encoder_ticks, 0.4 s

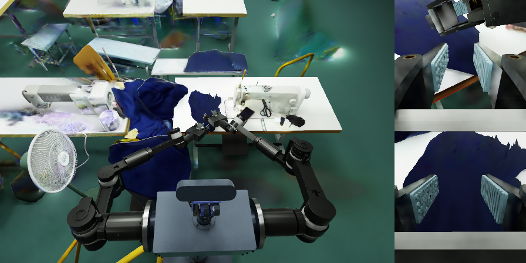R joints -18 84 -39 48 23 37, 783 -94 58, 78 28 -56, 35 -94 1, 51. L joints 18 87 -57 148 -29 123, 670 -63 75, 73 -45 -52, -48 -87 8, 30. Camera -136 38 1234, 55 -3 -84, -3 -100 2
1845,3004,1602,2590,2310,2474,51,2254,3036,1404,3729,1714,3450,30

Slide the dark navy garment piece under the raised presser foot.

1842,2997,1649,2789,2256,2254,52,2268,3090,1484,3723,1743,3470,32
